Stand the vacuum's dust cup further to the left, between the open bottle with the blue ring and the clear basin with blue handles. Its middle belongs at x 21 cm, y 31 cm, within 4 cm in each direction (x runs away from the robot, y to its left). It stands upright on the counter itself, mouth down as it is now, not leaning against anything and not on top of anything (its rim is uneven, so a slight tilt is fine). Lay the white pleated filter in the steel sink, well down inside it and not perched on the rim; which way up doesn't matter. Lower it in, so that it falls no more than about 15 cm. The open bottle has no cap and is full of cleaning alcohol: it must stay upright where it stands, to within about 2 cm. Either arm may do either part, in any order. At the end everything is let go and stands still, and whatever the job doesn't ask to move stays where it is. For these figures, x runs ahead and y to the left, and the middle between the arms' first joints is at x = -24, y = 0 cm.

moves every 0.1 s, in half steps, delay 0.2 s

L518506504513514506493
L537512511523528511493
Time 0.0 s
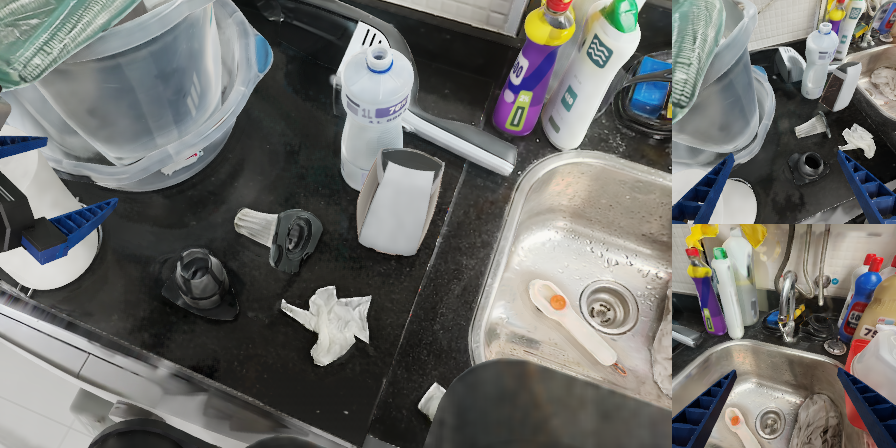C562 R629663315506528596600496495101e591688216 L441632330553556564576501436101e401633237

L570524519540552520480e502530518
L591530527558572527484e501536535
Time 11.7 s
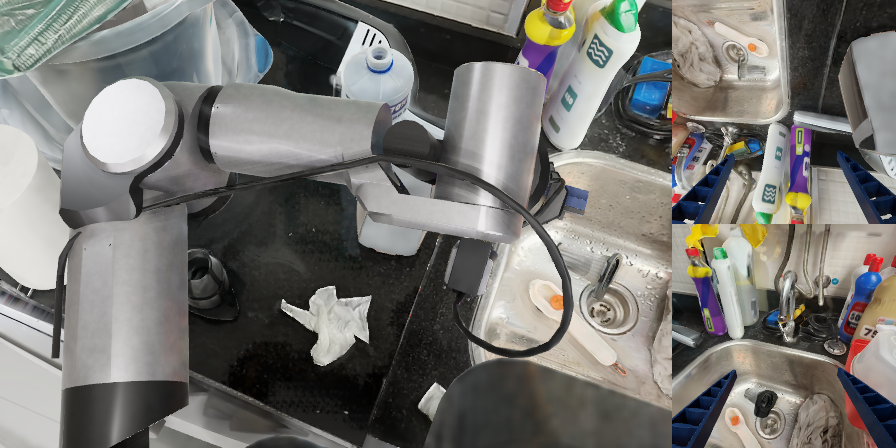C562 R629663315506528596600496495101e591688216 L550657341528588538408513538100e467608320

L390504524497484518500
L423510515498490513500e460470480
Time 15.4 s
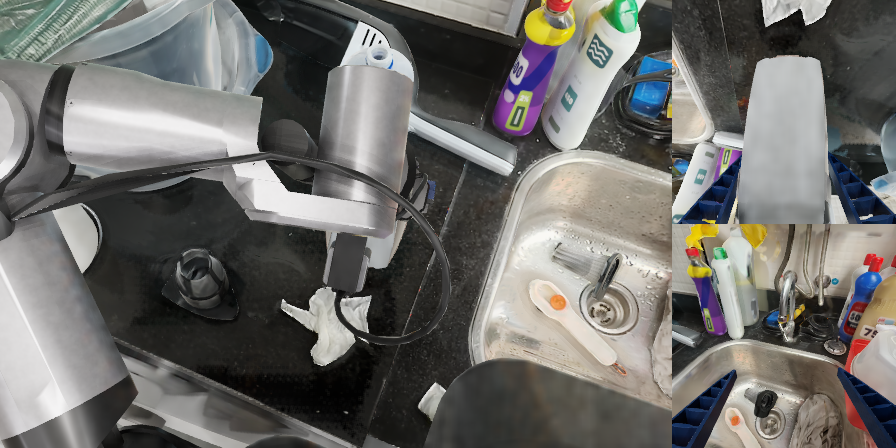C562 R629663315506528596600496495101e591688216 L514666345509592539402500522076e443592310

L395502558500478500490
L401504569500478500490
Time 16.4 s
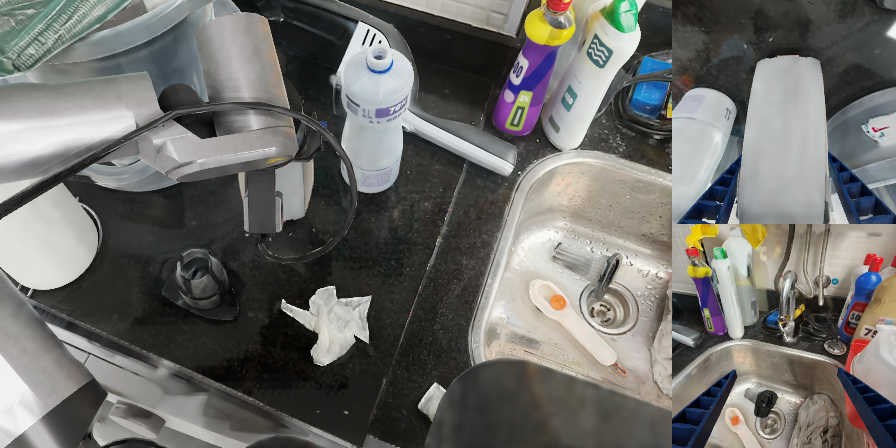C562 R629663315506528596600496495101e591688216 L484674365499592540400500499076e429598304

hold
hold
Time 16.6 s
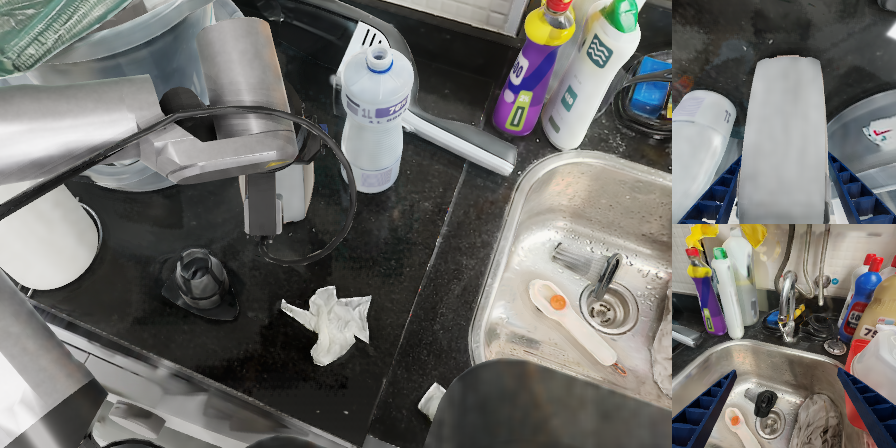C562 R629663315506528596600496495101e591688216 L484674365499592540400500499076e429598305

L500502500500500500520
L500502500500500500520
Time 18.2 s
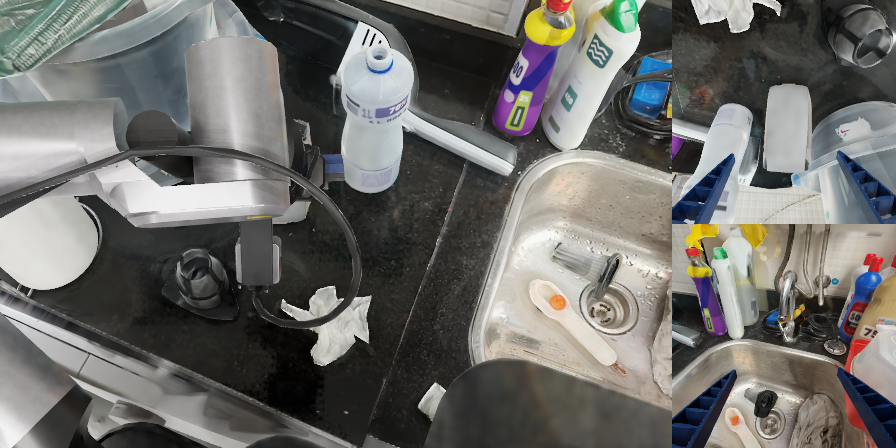C562 R629663315506528596600496495101e591688216 L486657343499592539400500498100e424592297

L503492495
hold
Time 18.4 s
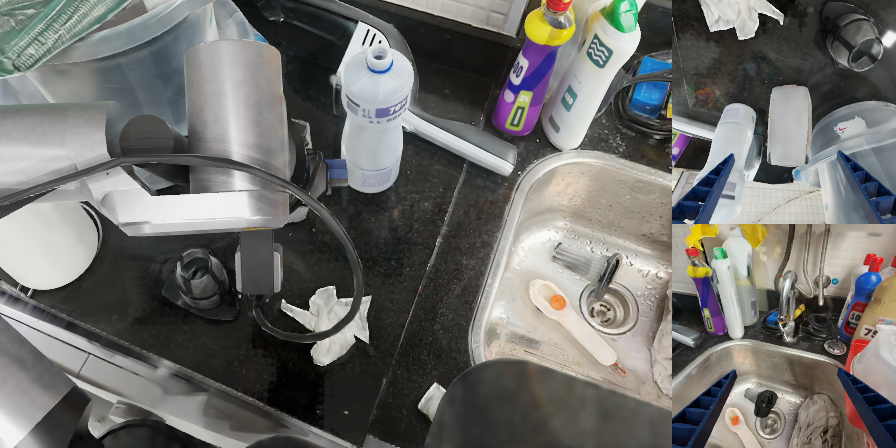C562 R629663315506528596600496495101e591688216 L486654340499592539400500499100e424591296

hold
hold
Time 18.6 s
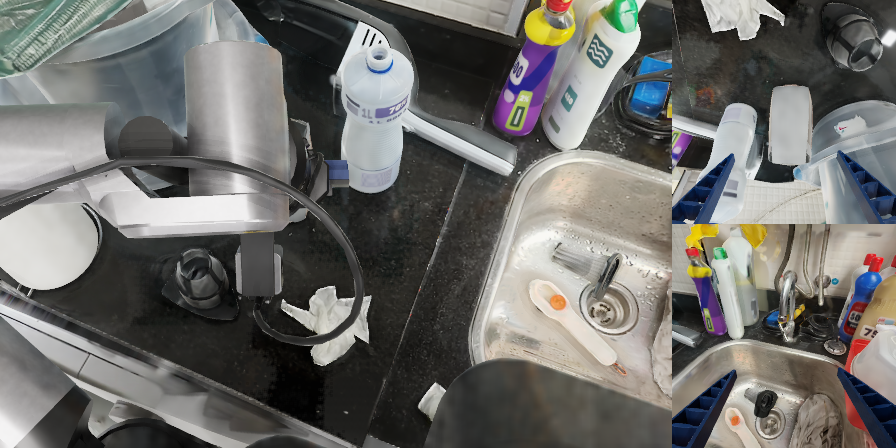C562 R629663315506528596600496495101e591688216 L487654340499592540400500499100e424590296

hold
hold
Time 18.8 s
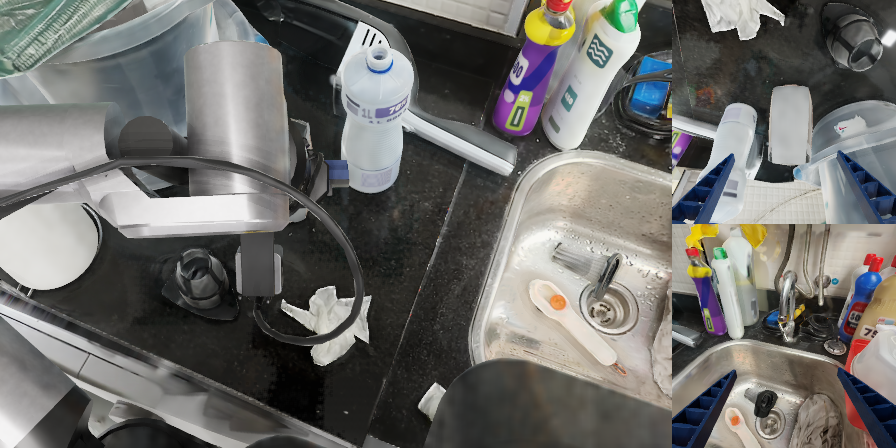C562 R629663315506528596600496495101e591688216 L487654340499592540400500499100e424590296

hold
hold
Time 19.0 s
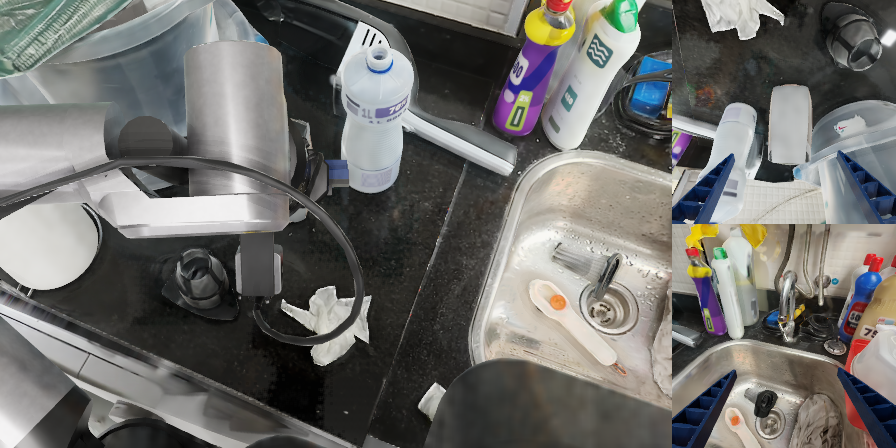C562 R629663315506528596600496495101e591688216 L486654340499592540400500499100e424590296

hold
hold
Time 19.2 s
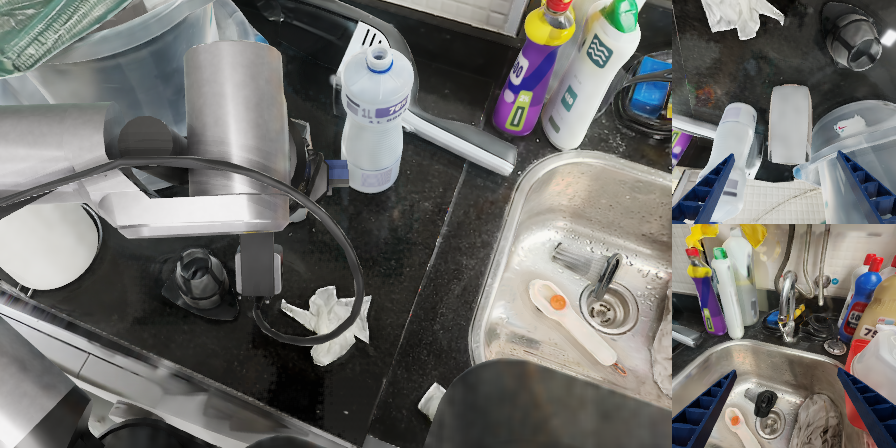C562 R629663315506528596600496495101e591688216 L486654340499592540400500499100e424590296

hold
hold
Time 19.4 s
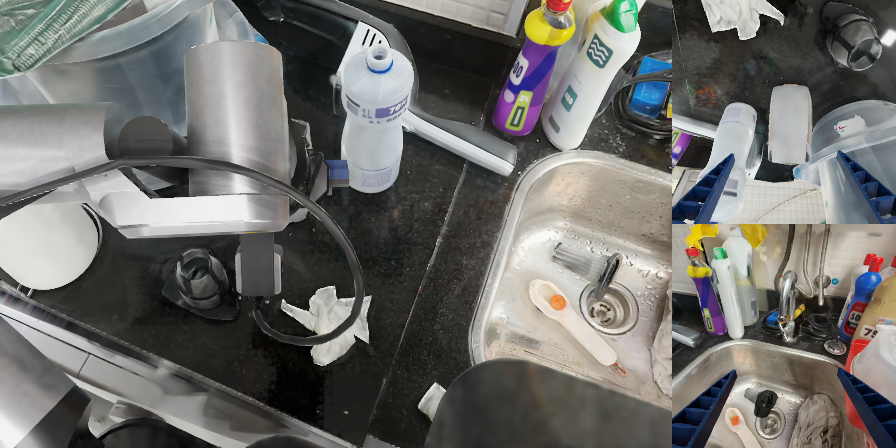C562 R629663315506528596600496495101e591688216 L486653339499592540400500499100e424590296

hold
hold
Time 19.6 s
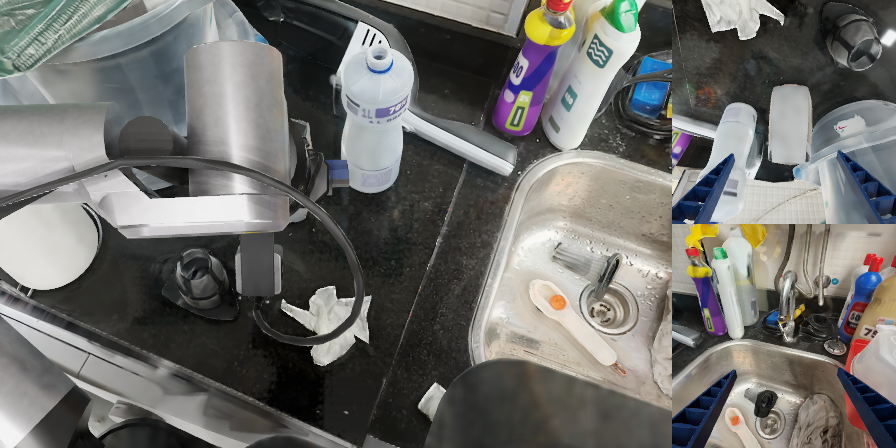C562 R629663315506528596600496495101e591688216 L486653339499592540400500499100e424590296

done
